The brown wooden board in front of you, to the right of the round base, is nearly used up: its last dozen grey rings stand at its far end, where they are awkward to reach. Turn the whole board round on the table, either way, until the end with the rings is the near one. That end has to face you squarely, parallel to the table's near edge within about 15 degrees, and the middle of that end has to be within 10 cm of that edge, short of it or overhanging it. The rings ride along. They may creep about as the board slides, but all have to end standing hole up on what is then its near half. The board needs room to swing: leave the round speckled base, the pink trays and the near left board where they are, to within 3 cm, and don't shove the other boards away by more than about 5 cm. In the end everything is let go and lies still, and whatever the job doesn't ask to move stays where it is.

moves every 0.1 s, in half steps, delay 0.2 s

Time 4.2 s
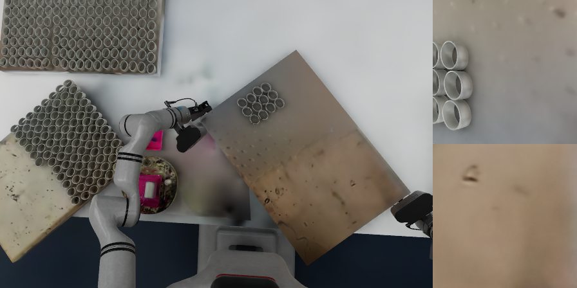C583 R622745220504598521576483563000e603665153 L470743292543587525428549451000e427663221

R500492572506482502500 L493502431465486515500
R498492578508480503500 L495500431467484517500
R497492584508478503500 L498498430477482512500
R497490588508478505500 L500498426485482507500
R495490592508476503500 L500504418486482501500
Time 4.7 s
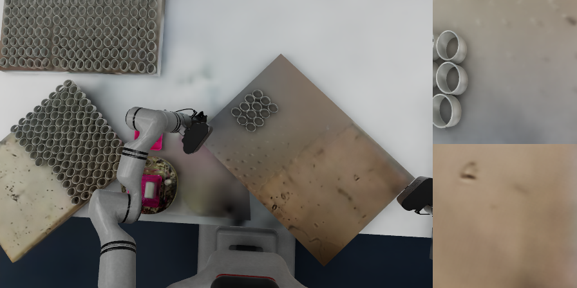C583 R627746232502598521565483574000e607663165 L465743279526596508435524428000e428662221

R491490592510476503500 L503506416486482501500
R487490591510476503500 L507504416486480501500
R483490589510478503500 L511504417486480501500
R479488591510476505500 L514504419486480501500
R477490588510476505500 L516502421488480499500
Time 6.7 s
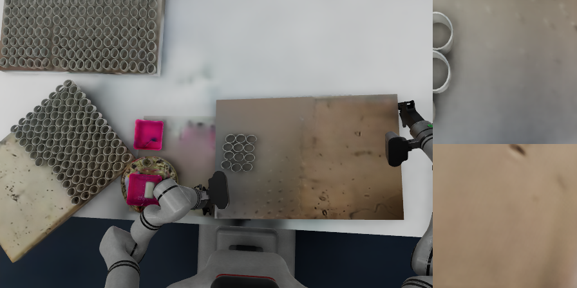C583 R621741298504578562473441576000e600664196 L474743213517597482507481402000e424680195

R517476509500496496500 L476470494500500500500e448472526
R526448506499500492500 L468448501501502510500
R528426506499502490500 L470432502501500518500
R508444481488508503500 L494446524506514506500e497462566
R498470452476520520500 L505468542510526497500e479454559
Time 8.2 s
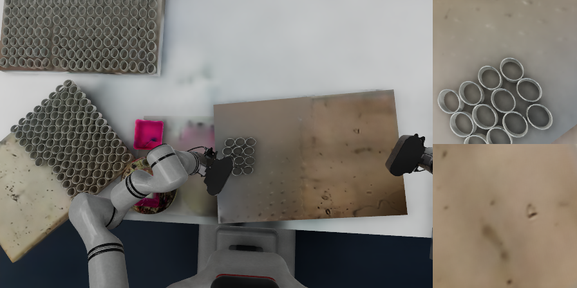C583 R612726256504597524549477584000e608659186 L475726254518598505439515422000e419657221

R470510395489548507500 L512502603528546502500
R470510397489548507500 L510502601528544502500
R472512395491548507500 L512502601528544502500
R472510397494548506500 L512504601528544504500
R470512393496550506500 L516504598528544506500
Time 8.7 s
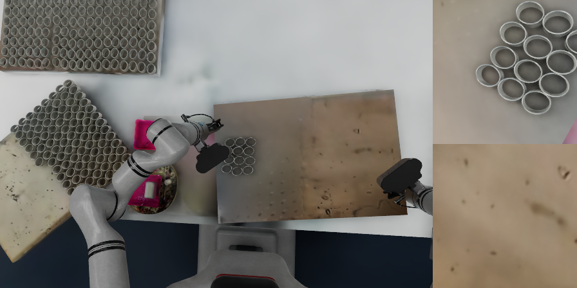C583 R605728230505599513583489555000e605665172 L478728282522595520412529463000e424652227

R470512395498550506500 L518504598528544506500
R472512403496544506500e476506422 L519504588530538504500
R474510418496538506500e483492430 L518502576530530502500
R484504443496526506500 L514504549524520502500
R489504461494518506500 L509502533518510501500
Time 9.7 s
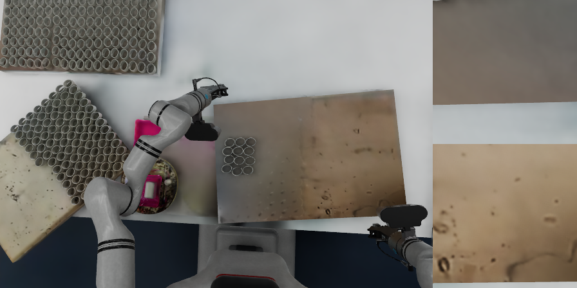C583 R597730200503600504600497509000e597669149 L482729310530586542404526513000e432652229

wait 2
R507526492508504503500 L512524499500502500500
R513550485514506505500 L524550498502504500500
R509564485515508507500 L523568490498504498500
R500568500518504505500 L515570487494504498500
R497546516512504503500 L510546477488500497500
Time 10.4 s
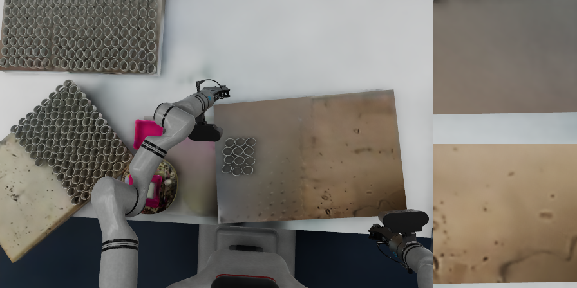C583 R599739199500599512600499507000e592669142 L484737310530585542405526516000e435654229

R496522526506504500500 L517520467486500495500
R499506532504498496500 L508506471488500495500
R502500528500496494500 L496504474490498497500
R508498531501494492500 L490498477490496495500
R511498533503490492500 L484500479490496495500
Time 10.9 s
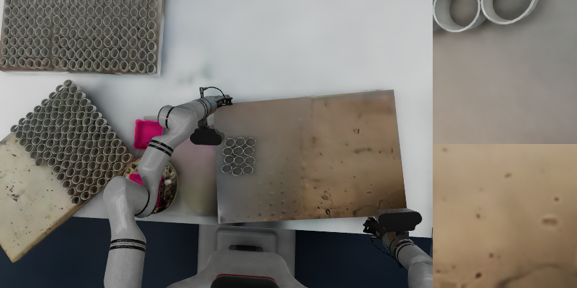C583 R599745204501598517600497506000e586671139 L485744303532588534405530513000e438655228

R518496550505486486500 L480500472487492493500
R523492564507482483500 L477502458483488493500
R526490576509478487500 L470504445475484492500
R526492582507474491500 L469506437471484492500
R523492586506474494500 L471504438471480490500
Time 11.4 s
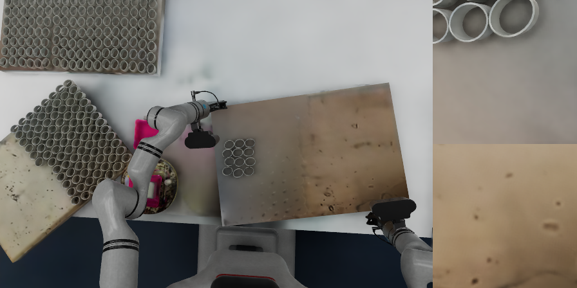C583 R604746212510598517597487518000e591672147 L480743297535590527407536500000e432656227

R519492584508474497500 L475506436471480490500
R515490583508476499500 L477504436468480493500
R513490583508476499500 L479504434466478495500
R511488583508476499500 L483502438468476503500
R508488581508478499500 L485502439469476512500
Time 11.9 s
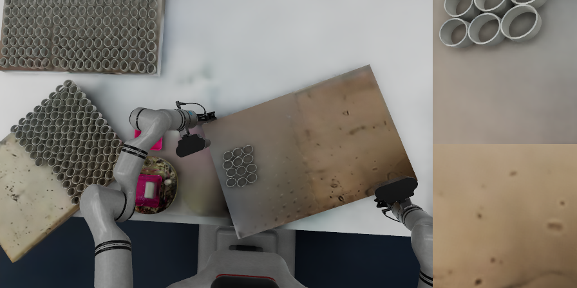C583 R611746227510598520591483539000e599671159 L472744283537592511412539472000e426656225

R504490577506478498500 L489498439473482516500
R500490576506478500500 L491498441473484518500
R498490580508476501500 L493498439481482515500
R497490586510476499500 L497498434487480509500
R493490586508476499500 L496500425490480503500
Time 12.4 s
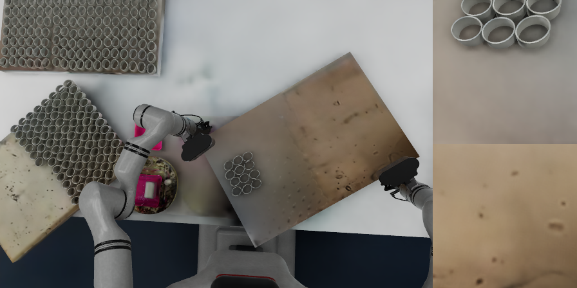C583 R614745242507597522581481555000e603668172 L468744271523597498418518446000e425655225

R487490585508474499500 L494502427492480503500e465536459
R485488587510474499500 L498502428490478503500e475536460
R483488587510474499500 L504504426490478501500
R481488585510474499500 L512502425490480501500
R477488584512474499500 L514502425490478503500
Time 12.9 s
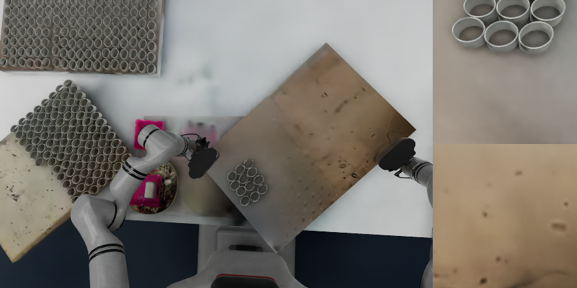C583 R615745259505596526566477571000e604665184 L466743255519598497431511428000e418662217

R475488582512474499500 L518500427490478503500
R474490580512474499500 L522500425488480501500
R470490580512476499500 L526500428488480501500
R466488580512476499500 L530498428488480501500
R460490577512474499500 L534498430488480501500
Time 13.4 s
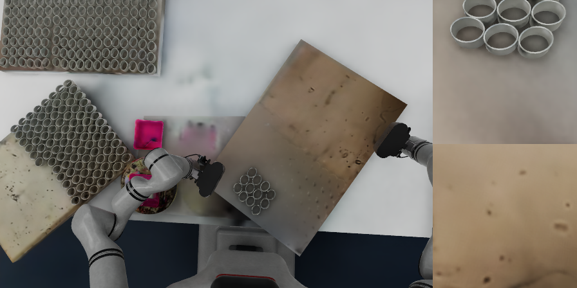C583 R613745275502594533548470582000e602662196 L468743239515599493449502414000e416667210

R458490575512474501500 L537498433488480499500
R456490571514474499500 L541498435488480499500
R452490570516476497500 L543498435486478499500
R451492566520476498500 L549496438486480499500
R451492562524474496500 L551496440488480497500
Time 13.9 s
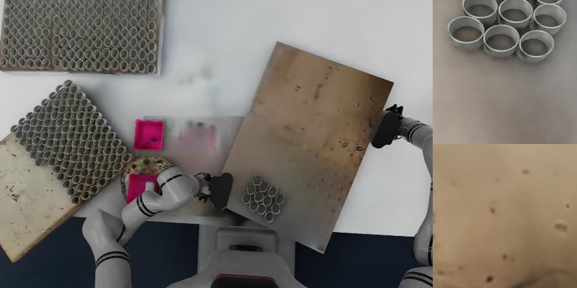C583 R608744291499591542526460588000e597660204 L474743223514598487470491405000e420673206

R451492558526474496500 L555494442488480497500
R452494554527474494500 L557496444488480497500
R452496548521478492500 L556496450488482495500
R455498541513480489500 L554494456488482495500e516506499
R461498531507484489500 L543494469492488495500e507498509
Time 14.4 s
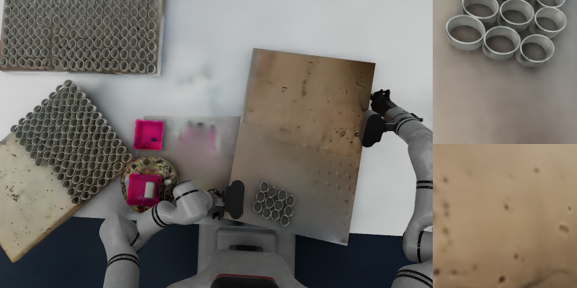C583 R600742305495580560502440580000e594663205 L483743209516597479490481402000e426678203

R464496525505488490500 L538494479496494494500
R493484513503492492500 L507482492498496500500
R515470507502496494500 L482468497500500502500
R524442506501498492500 L474448500502500506500e485468543
R528428498497500488500 L472434502501500512500e497456564
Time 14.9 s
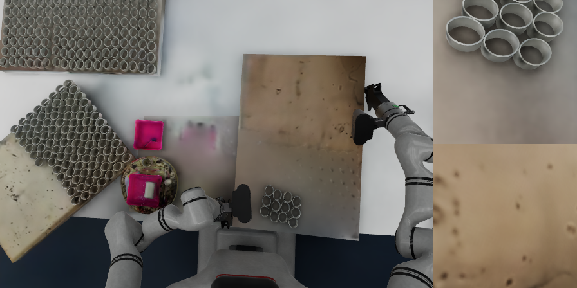C583 R597740310497578562489438578000e592663206 L487740204517596477497477403000e428677204

R520452500499498490500 L486456505501504508500
R512486499 L496486504
R504502496
hold
hold
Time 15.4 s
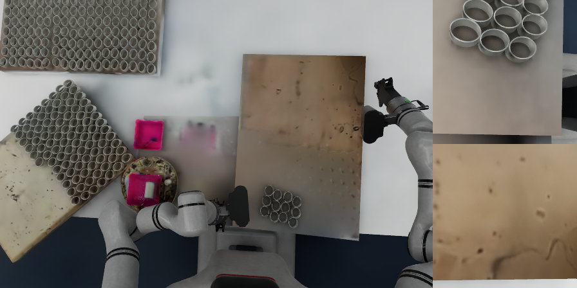C583 R601731310501579561486439578000e597660205 L483731205512597477499477403000e427672211

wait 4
R505484490500500500540 L486488505500500500540
R511468483500500500540 L471474508500500500540
R526452472500502500540 L455460514500502500540e454460524
R531440464500502500535 L444452518500502500536e442446527
R533436462500502500522 L440450525502500502523
R533438462500502500510 L440450519502500502511
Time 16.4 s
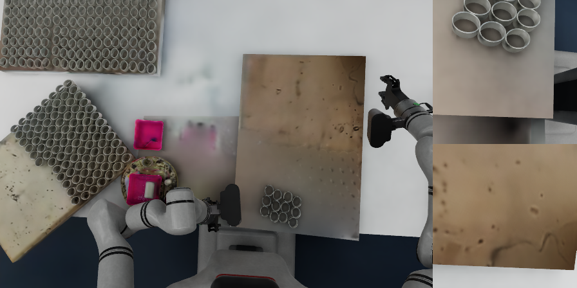C583 R603723306500579561485439578048e601658202 L477725206512596476498476403048e422667214

R529448468 L451458514e445442512
R524458474 L459466511e447440510
R513478485 L475480512
R508492497 L492494505
R502500498
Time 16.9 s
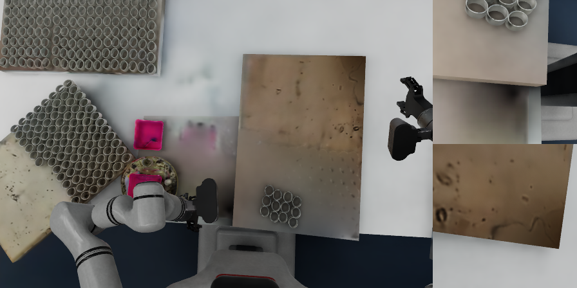C583 R609709298501579561485439578064e608653195 L465714211511597477499477403065e410655217

hold
hold
hold
hold
hold
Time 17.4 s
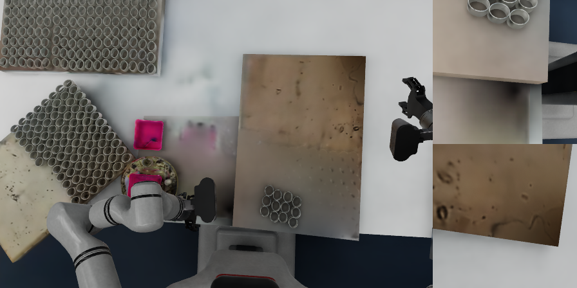C583 R609709298501579561486439578064e608653195 L465714211512597477498477403065e409654217

hold
hold
hold
hold
hold
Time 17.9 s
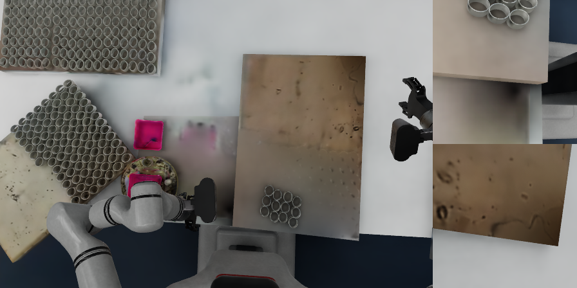C583 R609709298501579561486439578064e608653195 L465714211512597477498477403065e409654217

hold
hold
hold
hold
hold
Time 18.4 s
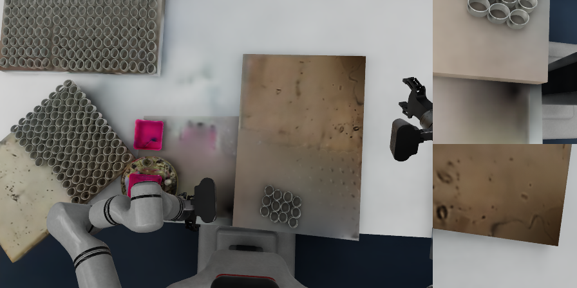C583 R609709298501579561486439578064e608653195 L465714211512597477498477403065e409654217

done
